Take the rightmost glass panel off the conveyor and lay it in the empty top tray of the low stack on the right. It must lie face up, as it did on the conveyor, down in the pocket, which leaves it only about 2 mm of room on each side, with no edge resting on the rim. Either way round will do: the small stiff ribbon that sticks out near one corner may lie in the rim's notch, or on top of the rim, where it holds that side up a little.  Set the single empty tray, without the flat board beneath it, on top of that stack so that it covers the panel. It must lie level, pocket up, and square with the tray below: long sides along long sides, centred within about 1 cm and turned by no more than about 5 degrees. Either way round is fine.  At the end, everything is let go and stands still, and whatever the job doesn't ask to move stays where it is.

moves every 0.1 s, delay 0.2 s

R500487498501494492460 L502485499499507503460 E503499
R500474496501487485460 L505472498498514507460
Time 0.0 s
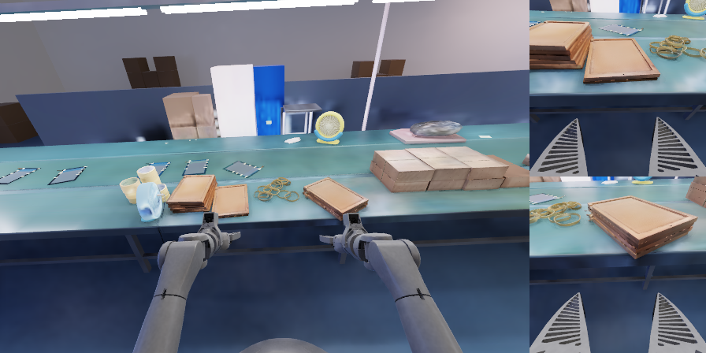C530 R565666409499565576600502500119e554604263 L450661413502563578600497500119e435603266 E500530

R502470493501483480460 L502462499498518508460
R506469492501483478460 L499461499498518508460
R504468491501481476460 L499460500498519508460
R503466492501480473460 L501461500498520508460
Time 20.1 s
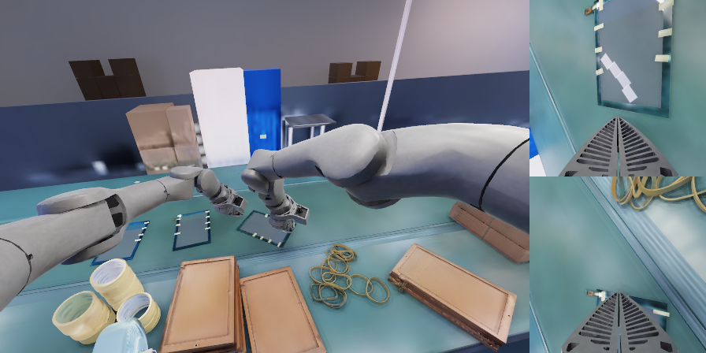C530 R518657408526588539460547421000e539547320 L465656436525583550460556427000e422548319 E500530

R502513497 L501509499
R501510497 L501507500
R500505499 L501504500
R501504499 L501502500
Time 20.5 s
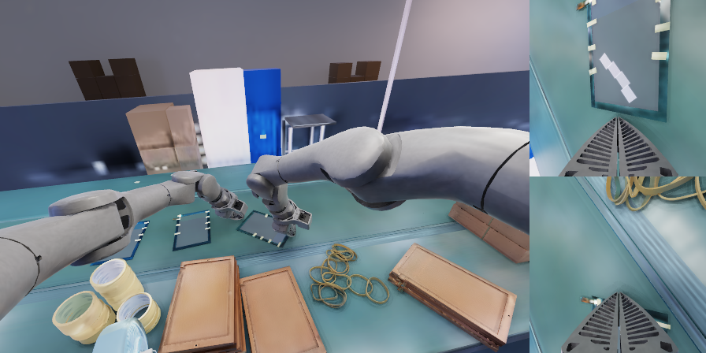C530 R519660407525588539459547421000e541548320 L465660436525583550460556427000e425549320 E500530

R501503499
R501502499e502506499
Re502506499
R507503496
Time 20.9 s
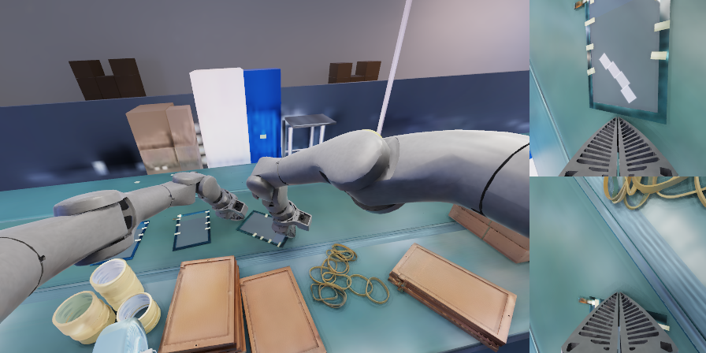C530 R518661408524588540460547421000e541549320 L465661436525583550460555427000e426550320 E500530

R506502497
R505502496
R503501496
R502501497
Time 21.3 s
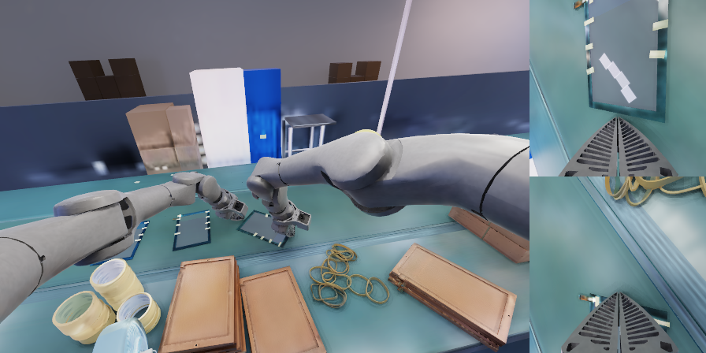C530 R519661408525588540460547422000e541550319 L465661436525583550460555427000e426550320 E500530

R502501497
R502501497
R501501497
R501501497
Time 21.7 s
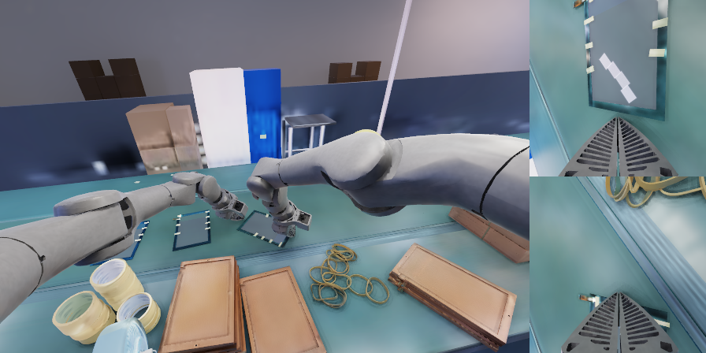C530 R519661408525588540460547422000e541550319 L465661436525583550460556427000e426550320 E500530

R501501497
R501501497
R500501498
hold
hold
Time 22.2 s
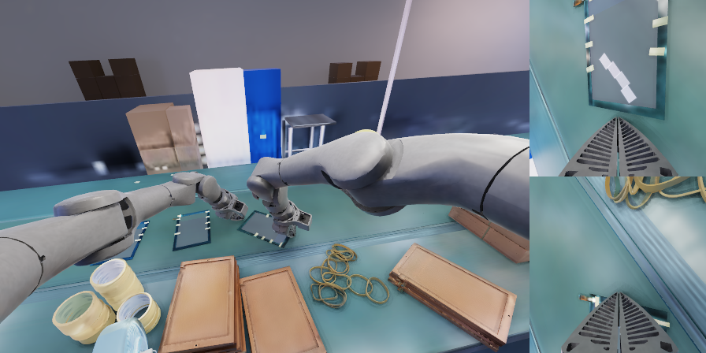C530 R520661408525588540460547422000e541550319 L465661436525583550460556427000e426550320 E500530

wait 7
R500499499 L500499500
R500496499 L500498500
R500495499 L500498499
R500494501 L499498499
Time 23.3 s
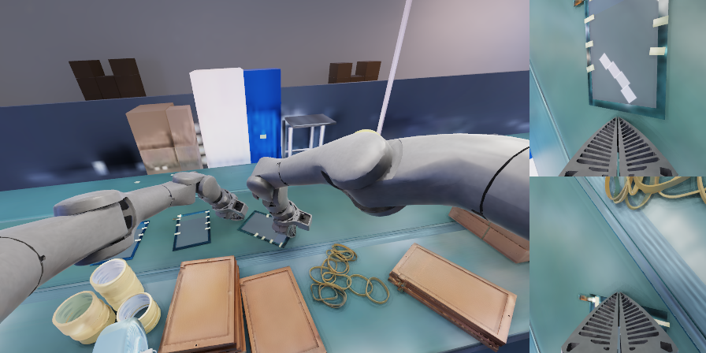C530 R519661407525588539460547421000e541550320 L466660436525583550459556428000e426550320 E500530

R502494503502500499500 L499500499
R503495504504500498500 L500500500
R504496503505500498500 L501500500
R505497503505500498500 L501500499
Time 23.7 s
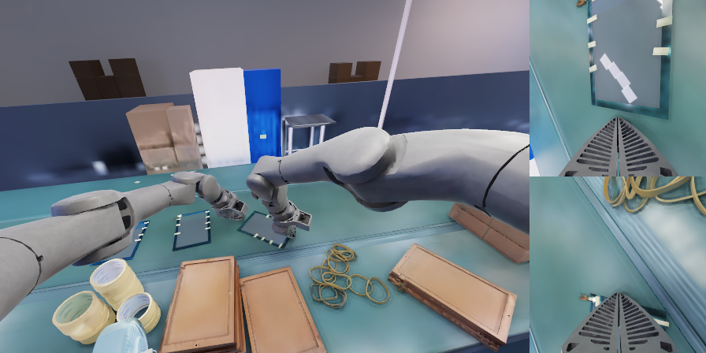C530 R520660406526588540460548422000e543549320 L466660436525583550459556428000e425550320 E500530

R505497503505500498500 L501500499
R504497503505500498500 L502500499
R502498503503500498500
R501500502 L500501499
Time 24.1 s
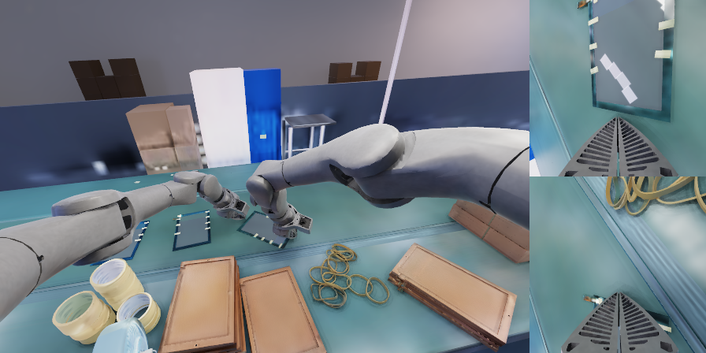C530 R521660407529584546462554425000e545549321 L467659436525583550459556428000e426550320 E500530

R500501502e502504499 L499502499
R502501503 L499502499
R501502502 L499502499
R501502502
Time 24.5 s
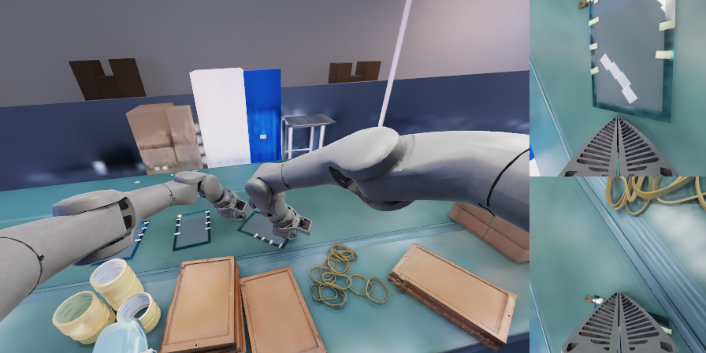C530 R521661406529584546462555425000e544550320 L467660436525583550459556428000e426550320 E500530

R500501503 L499502500
R500500503 L500502500
R500499503
R501499503
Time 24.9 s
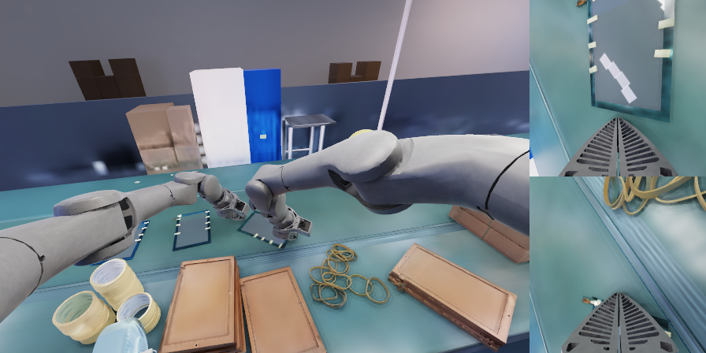C530 R521661406530584546462554425000e544551320 L467660436524583550460555427000e426550320 E500530

R501499503
R500499503
R500499503
R500499503
R500499503
R500500503
R500500502
Re504499501
hold
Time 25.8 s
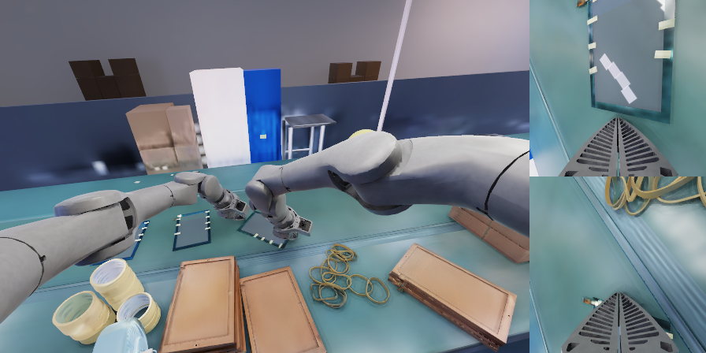C530 R522661407530583546462555426000e544551320 L467660436525583550460556427000e426550320 E500530

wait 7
R498499500 L499500499
R497499499 L499500498
R496499499 L499500498
R495500499 L498501498
R495500500 L498501499
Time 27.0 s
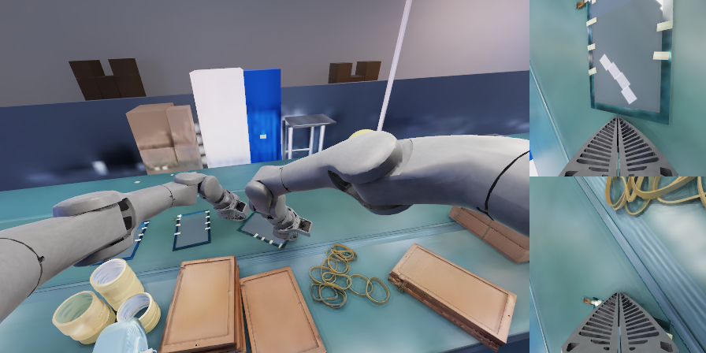C530 R522661406530583547463555426000e544551320 L467660435525583550459556428000e425550320 E500530

R496500500 L499501499
R496500501 L500500499
R496500502 L501500499
R496500502 L502500498
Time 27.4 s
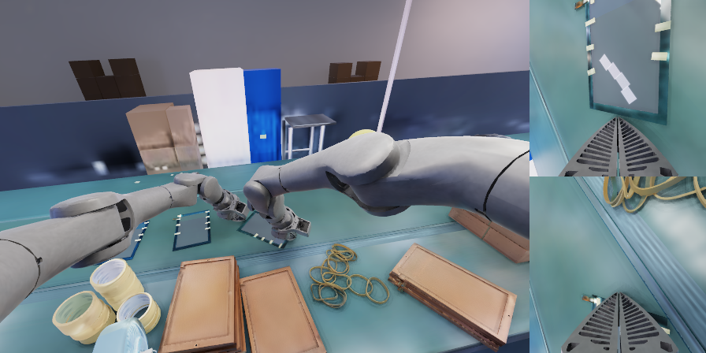C530 R520661407530583547462555426000e542552319 L467661435525583550459556428000e425550319 E500530

R496500501e498503498 L502500497
R495500501e497503498 L505500496
R495500501 L508500496
R494500501e499502499 L508500496
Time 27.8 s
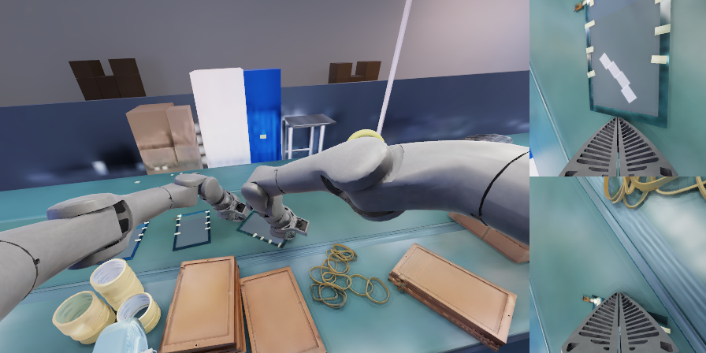C530 R519661408530583547462555426000e540553318 L467661434524583551460556427000e424551319 E500530

R495500500 L507500496
R494498500e504499502 L507499496
R494497500 L507497497
R495493500e507495504 L507493497
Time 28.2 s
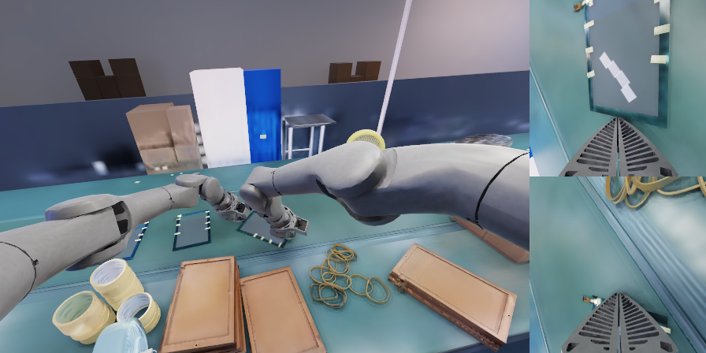C530 R519661408531583547463556426000e539553318 L467661434523583551460556427000e423551318 E500530

R495489501e508492505 L508489497
R497484504 L508485498
R497481504e509487507 L508483498
R497478503 L508481498
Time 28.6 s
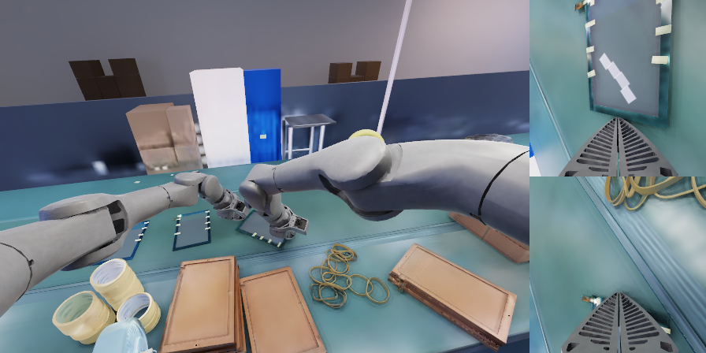C530 R519659407530583546463555425000e540551319 L466658434523583550459555427000e421550318 E500530

R497477503 L509479498
R497477504 L508479498
R497477504 L508479498
R496480503 L508482498
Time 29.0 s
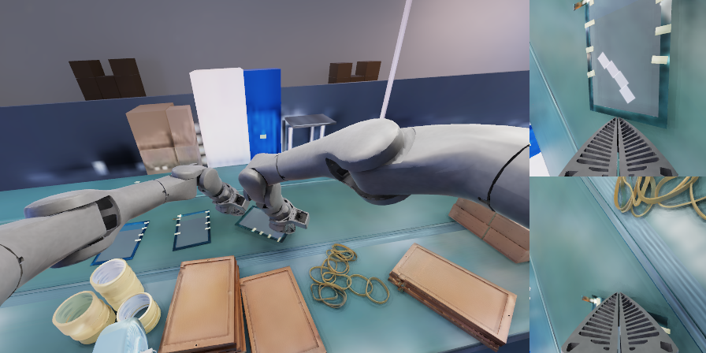C530 R519652407530583546463555425000e543546321 L467651434523583550459555427000e418547317 E500530

R496482503 L508484498
R496489503 L508490497
R497494503 L508495497
R496496502e503494502 L508498497
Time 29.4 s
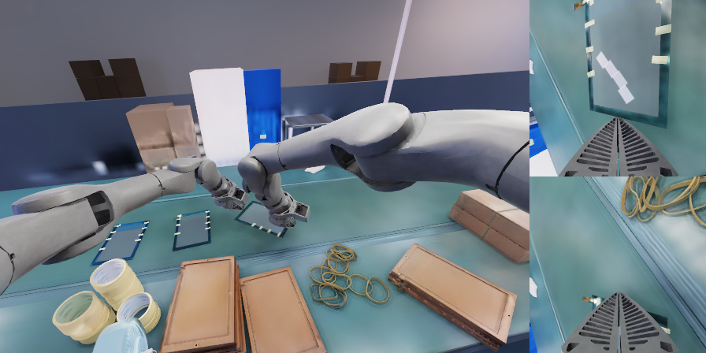C530 R519646407530583546463555425000e544542322 L467645434523583551459556427000e416545317 E500530

R496496502 L508498497
R494496504 L506498497
R493497503 L505499498
R493498503 L505499498
